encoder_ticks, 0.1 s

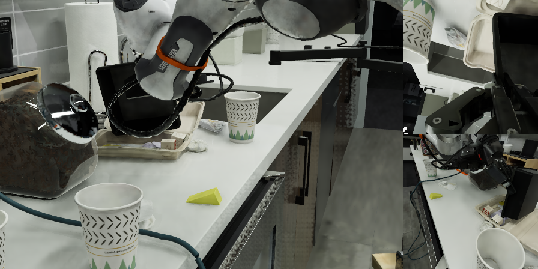R joints 8 54 -65 -98 -2 154 60, 615 486 149, 78 -16 -61, 8 98 -16, 8. Camera -614 445 385, 96 -2 -28, -2 -100 0
2141,2666,1303,929,2024,3801,2731,8

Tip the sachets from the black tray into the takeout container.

1959,2534,1470,1043,2116,3652,2553,0
